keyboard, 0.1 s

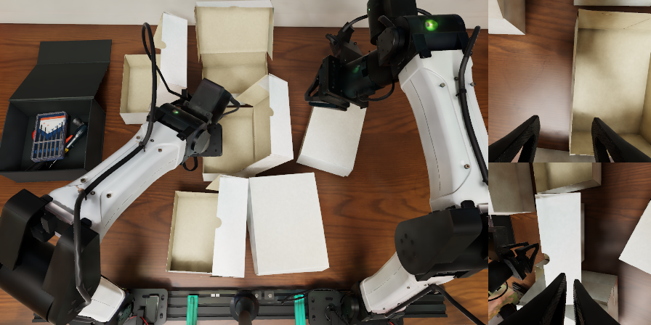R 148 542 321, -52 84 14, 85 52 2, 4. L -81 686 282, -1 95 32, 100 0 3, 44. Camera 790, 3 94 33, 100 -3 0

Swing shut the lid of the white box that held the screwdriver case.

R> x1 L> f5
